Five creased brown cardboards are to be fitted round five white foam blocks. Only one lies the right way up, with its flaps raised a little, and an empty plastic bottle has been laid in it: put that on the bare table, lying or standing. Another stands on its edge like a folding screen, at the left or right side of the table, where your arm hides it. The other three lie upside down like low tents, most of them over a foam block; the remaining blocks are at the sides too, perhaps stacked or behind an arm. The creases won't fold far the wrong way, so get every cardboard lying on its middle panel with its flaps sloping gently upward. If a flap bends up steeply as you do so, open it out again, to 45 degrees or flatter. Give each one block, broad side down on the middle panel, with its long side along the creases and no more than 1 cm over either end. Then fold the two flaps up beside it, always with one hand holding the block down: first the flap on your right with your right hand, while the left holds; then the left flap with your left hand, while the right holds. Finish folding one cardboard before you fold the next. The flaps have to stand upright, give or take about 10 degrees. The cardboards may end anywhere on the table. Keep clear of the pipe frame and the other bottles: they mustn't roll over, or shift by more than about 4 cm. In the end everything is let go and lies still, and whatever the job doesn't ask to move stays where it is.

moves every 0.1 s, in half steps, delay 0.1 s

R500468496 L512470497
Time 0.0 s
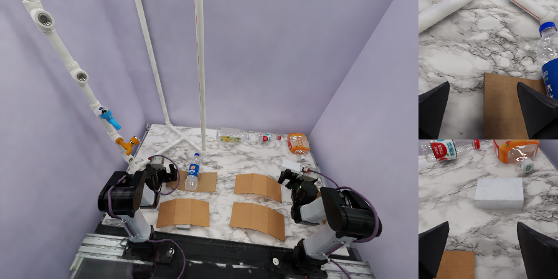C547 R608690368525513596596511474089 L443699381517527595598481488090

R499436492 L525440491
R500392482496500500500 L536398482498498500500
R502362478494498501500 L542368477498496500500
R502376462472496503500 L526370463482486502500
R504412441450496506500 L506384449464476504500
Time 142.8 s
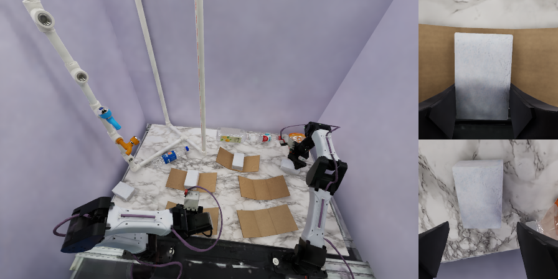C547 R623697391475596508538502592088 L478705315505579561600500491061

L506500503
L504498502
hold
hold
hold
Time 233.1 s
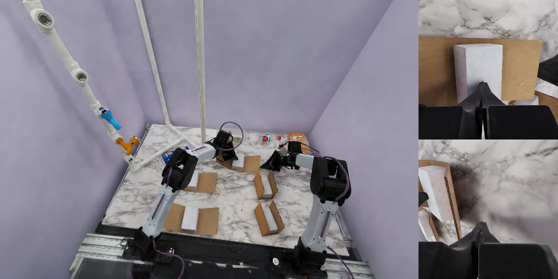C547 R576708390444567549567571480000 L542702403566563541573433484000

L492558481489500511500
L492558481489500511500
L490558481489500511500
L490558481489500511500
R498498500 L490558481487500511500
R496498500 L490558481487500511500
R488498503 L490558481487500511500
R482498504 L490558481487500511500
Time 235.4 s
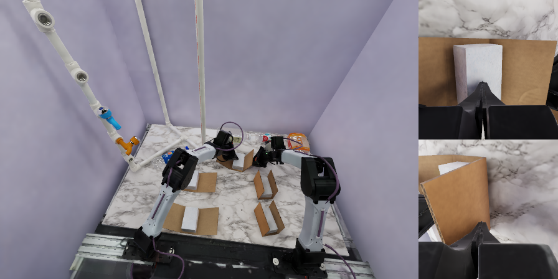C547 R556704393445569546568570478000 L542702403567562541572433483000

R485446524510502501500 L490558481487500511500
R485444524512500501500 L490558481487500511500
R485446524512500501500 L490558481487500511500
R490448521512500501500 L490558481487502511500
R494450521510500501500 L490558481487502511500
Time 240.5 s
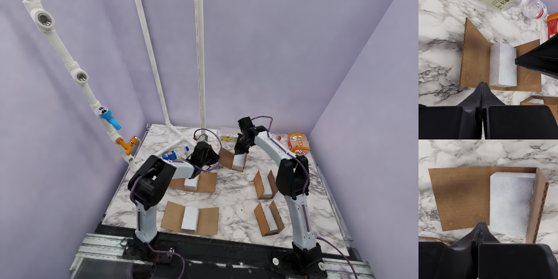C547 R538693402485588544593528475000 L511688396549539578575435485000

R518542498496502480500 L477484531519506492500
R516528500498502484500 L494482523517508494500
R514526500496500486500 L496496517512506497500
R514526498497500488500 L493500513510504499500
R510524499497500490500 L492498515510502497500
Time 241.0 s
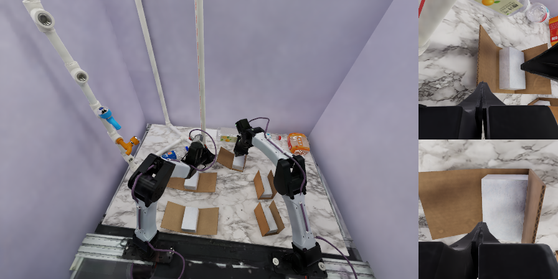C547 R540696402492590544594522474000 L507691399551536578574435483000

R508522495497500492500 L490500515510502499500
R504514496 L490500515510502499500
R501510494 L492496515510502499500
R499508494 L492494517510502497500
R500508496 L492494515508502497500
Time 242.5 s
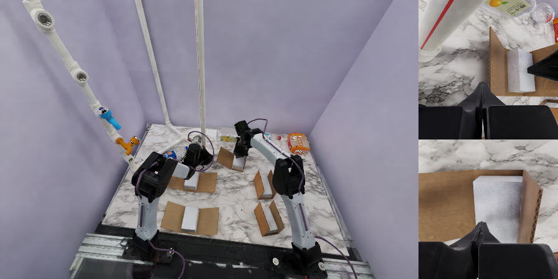C547 R541699401496590543595517474000 L505694401551534579574435481000

hold
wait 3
R500504502 L502506498
R500510502 L504512500
R502518502 L506522499
R503522506 L508532499
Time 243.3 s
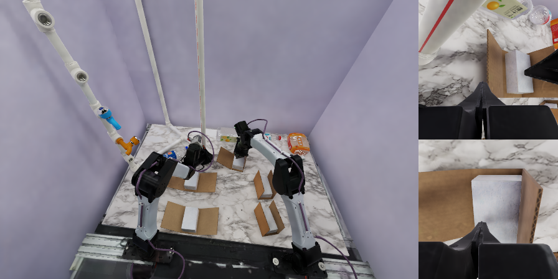C547 R541700401496591541595516474000 L505694402551533579573435480000

R503528506500498502500 L508542499
R503528506 L508544499
R505524506500498500500 L506534499
R506530501498498500500 L508526499
R508536499494500499500 L508520499
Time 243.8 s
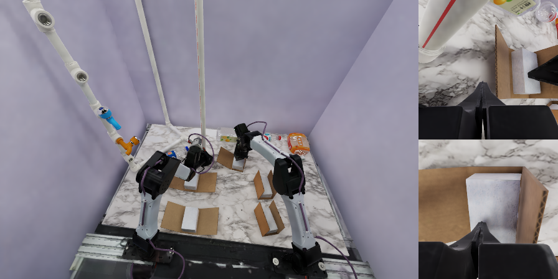C547 R541703400496591541595516474000 L505699402551533579573435480000

R508540495494500499500 L510520499
R509546493492500497500 L510522497
R509548491492500497500 L510522497
R511548493492500497500 L510524497
R509548493492500497500 L510526497
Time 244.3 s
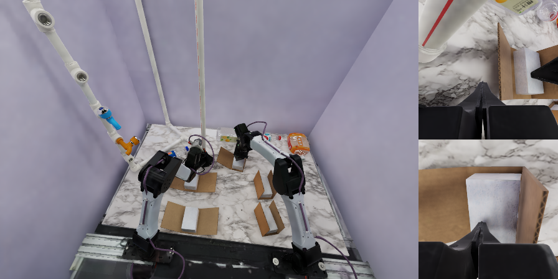C547 R541703400496591541595516474000 L505701402552533579573435479000

R509548493492500497500 L510524497
R509548491492500497500 L508518497
R509548491492500497500 L508512497
R509548491492500497500 L506508499
R509548493492500497500 L506510499
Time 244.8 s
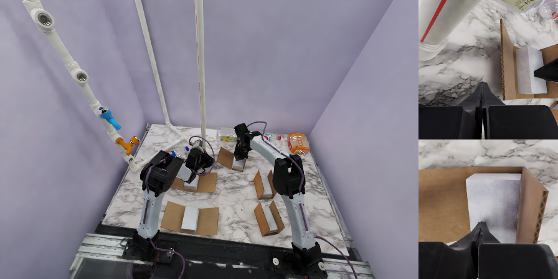C547 R541703400496591541595516474000 L506703402552533579573435479000

R509548491492500497500 L506510499
R509548493492500497500 L504510498
R509548491492500497500 L502506500
R509548491492500497500
R509548493492500497500
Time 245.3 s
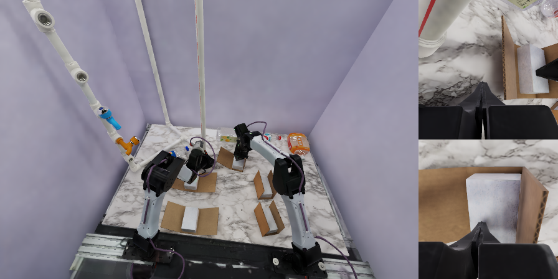C547 R541703400496591541595516474000 L507704402551534579573435480000

R509546493492500497500
R509546493492500497500
R509548491492500497500 L504498500
R509546493492500497500 L508498499
R509548493492500497500 L516498498
R509548491492500497500 L524498495
R509548491492500497500 L534494494
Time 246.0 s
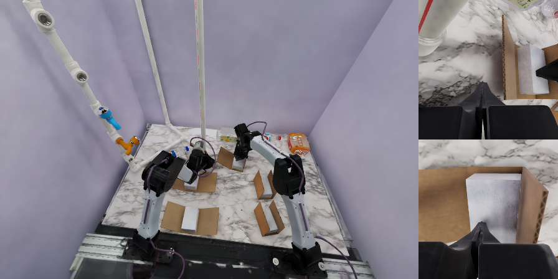C547 R541703400496591541595516474000 L507705401551534579573435481000

R509548491492500497500 L540488494
R509546491492500497500 L548472495
R509546491492500497500 L556460498
R509548491492500497500 L560448499
R509546491492500497500 L560440497
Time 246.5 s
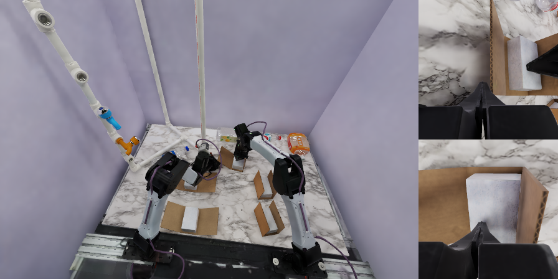C547 R541703400496591541595516474000 L516704398552534579573435480000

R509546491492500497500 L552444496
R509548491492500497500 L540446500
R509548491492500497500 L529446505
R509548491492500497500 L523444507
R509548491492500497500 L519444508
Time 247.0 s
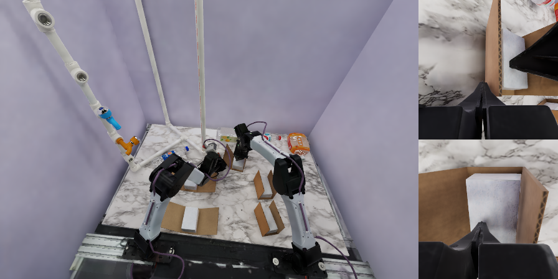C547 R541703400496591541595516474000 L524703396551536578574436481000

R511548491492500497500 L521444508
R509546491492500497500 L525444505506500495500
R509546491492500497500 L525444507506500495500
R509548491490500497500 L523446507506500495500
R511546491490500497500 L521448508506500495500
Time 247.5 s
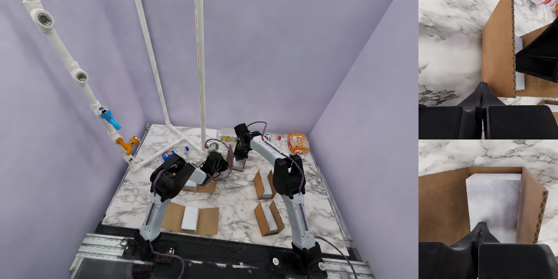C547 R541703400496591541595516474000 L526702395550537578575436482000

R509546491490500497500 L517450508506500495500
R509548491490500497500 L513452507506500495500
R509548491490498497500 L513452507506500495500
R509546491490500497500 L513452507506502495500
R509546491492500497500 L513452507506502495500
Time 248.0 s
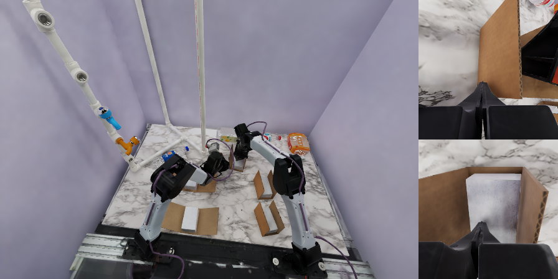C547 R541703400496591541595516474000 L527702395549537579575437482000

R509546491490500497500 L511452507506502495500
R509546491490500497500 L511454507506502495500
R511546491490500497500 L509460505506502495500
R511546491490500497500 L506476503
R509546491490500497500 L504498498
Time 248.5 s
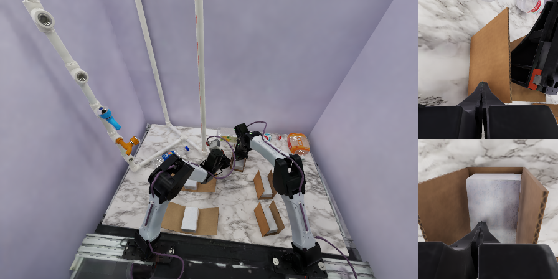C547 R541703400496591541595516474000 L529695396550533580574435480000

R509546491490498497500 L500512496
R509548491490498497500 L498516496
R509548491490500497500 L498514496
R509546491490500497500 L498512498
R509546491490500497500 L498512498
R509546491490500497500 L498512498
R509546491490500497500 L498512498
R509546491490500497500 L498512498
R509546491490500497500 L498512498
R509548491490500497500 L498512498
R509546491490500497500 L498510498
R511546491490500497500 L498510498
R509546491490500497500 L498510498
R509548491490500497500 L498510498
R509546491490500497500 L498510498
R508520501496500500500 L482506500
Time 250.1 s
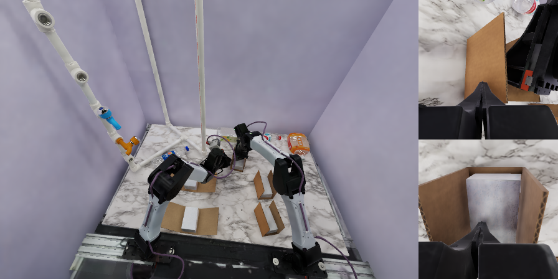C547 R541703400496591541595516474000 L529694396551533580573435480000

R503494510502500502500 L464498502
R500470518509500505500 L440490489496500500500
R497446527515500506500 L421478479494502501500
R500420522515500506500 L410462472494504499500
R504394518517500506500 L414446467494506497500
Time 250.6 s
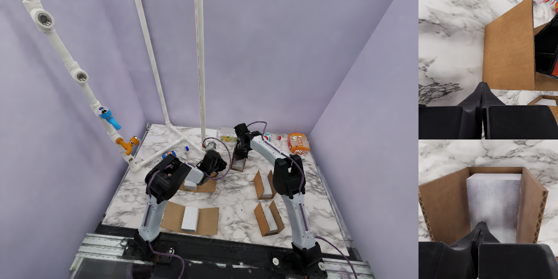C547 R541703400496591541595516474000 L521700393550540577575436484000

R508380513517500506500 L426452466494510497500
R503380492515500506500 L425474458488512499500
R499382472515500506500 L422494454484514502500
R496388460515500506500 L420502451482514504500
R489412439511500507500 L420500449482516504500
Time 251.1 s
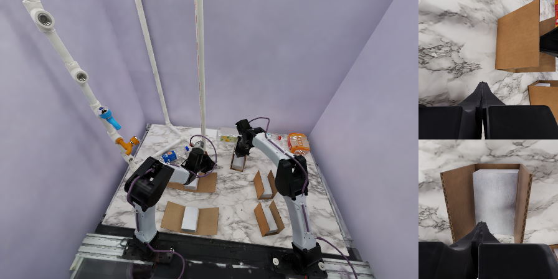C547 R542693399495590544595518475000 L506696387554545572573433487000

R480436430509500505500 L420496447482516504500
R476454428509502505500 L424494446484516502500
R471460443515504508500 L421498444482518502500
R471458457524506513500 L421504440480518502500
R472456469528508517500 L425506440480518504500
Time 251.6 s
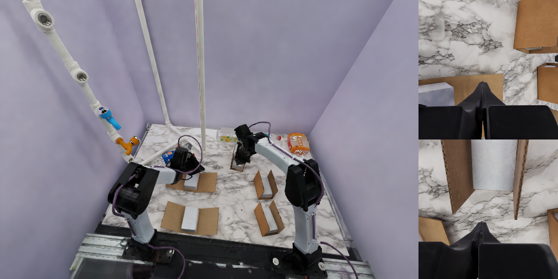C547 R538690381493591540596517477000 L490696380557553563573432492000

R462460482539510528500 L425508438480520504500
R449466494548512537500 L428506436480520502500
R437474499555512544500 L450504447486518502500
R428472506560512550500 L475500458492514501500
R421466517563514555500 L498496468496512500500
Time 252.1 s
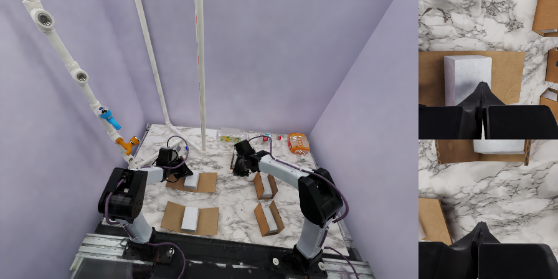C547 R533696369484585550593531477000 L476698374558561553574432496000

R422458521565514557500 L503494475500510500500
R438442535556514548500 L502492482502508500500
R440436537553514546500 L502490486502506500500
R444428538553514544500 L501490488
R451438528549512543500 L501494494
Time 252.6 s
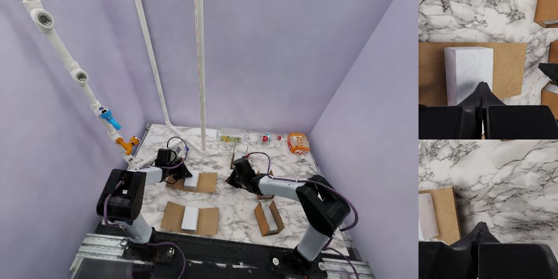C547 R523702365470568567583553483000 L476698371560562551574433494000

R462442522540510534500 L500500496
R469442530534510530500 L500504496
R475450531529510525500 L500504498
R480464520524508519500
R485480512518506516500
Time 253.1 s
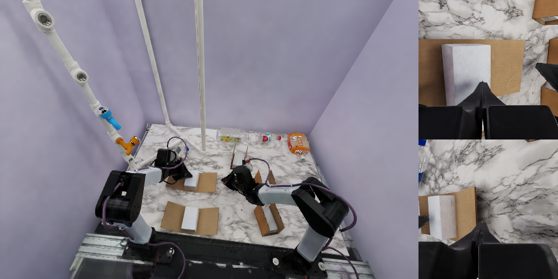C547 R518699365464553577575566490000 L476698370561562550573432493000

R487488510516506514500
R487490511516506514500
R487488511515506512500
R487482513513506513500
R492476515513506511500
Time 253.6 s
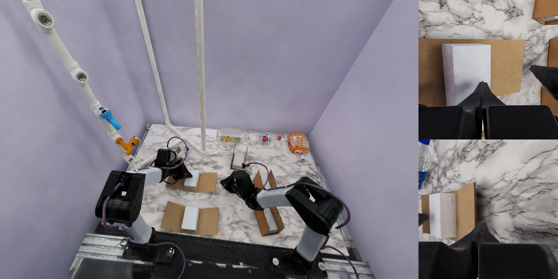C547 R516702363463549579572569492000 L476698370561562550573432493000

R494472517511506509500
R496476517511506509500
R496478515509504507500
R496480515509504507500
R495484511507504505500
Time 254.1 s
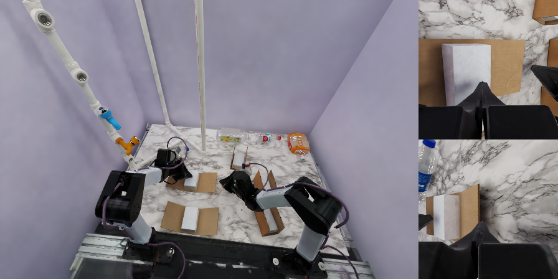C547 R516701364463546581570571493000 L476698370561562550573432493000

R497488508504502504500
R498494504
R498498502
hold
hold
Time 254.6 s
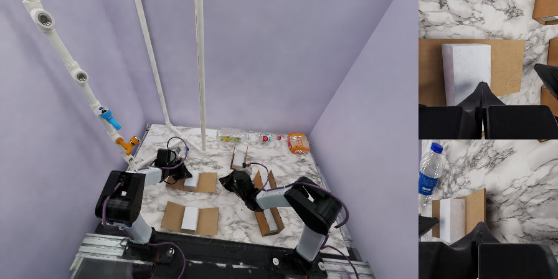C547 R515699365463543582569572493000 L476698370561562550573432493000

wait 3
R498504500 L500506502
R498512498 L502512502
R496520496498500498500 L504520502
R494526497 L504530500
R491526495 L503538494
R491526495500502500500 L499542492496500502500
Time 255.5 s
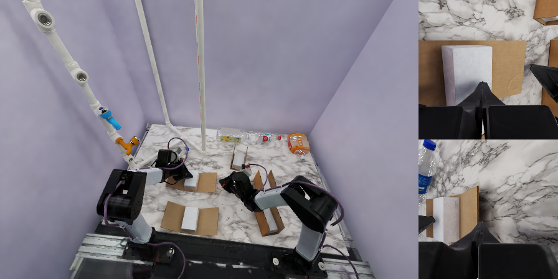C547 R515703364463545581570571492000 L477700370561561550573432493000

R494514497 L499530494
R496510496 L495532491494500505500
R496506498 L492536485493500507500
R498510498 L490540481491498507500
R498514496 L489544477489498509500
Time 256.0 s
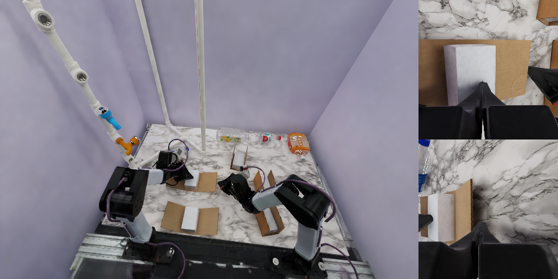C547 R514706364464545582570571492000 L477702371562560550573432493000

R500510496500500500500 L487546475487498510500
R499512494 L489546475485498510500
R499514494498500498500 L489546475485498510500
R499514494 L489544473485498510500
R499512494 L489544473485498510500
